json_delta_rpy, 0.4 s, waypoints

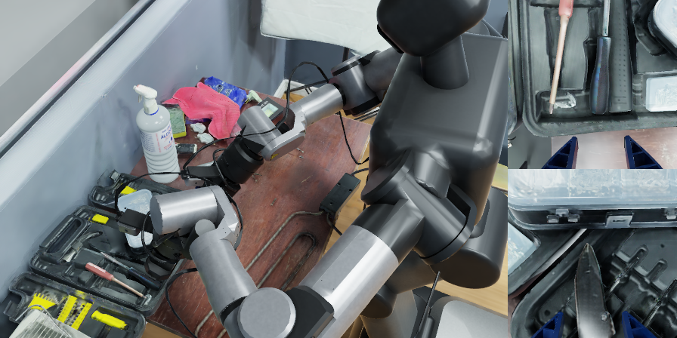R 471 122 39, 49 48 -73, 70 -71 0, 39. L 431 325 140, 37 2 -93, 5 -100 0, 32. Camera 22 746 1131, 26 -58 -77, -91 -41 0

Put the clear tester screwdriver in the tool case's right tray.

{"right": {"position": {"x": -12.0, "y": -22.2, "z": 59.8}, "rotation": {"roll": 0.1, "pitch": -0.2, "yaw": -0.1}, "grip": 0.39}, "left": {"position": {"x": 0.2, "y": 0.1, "z": 0.2}, "rotation": {"roll": 0.0, "pitch": 0.1, "yaw": 0.0}}}
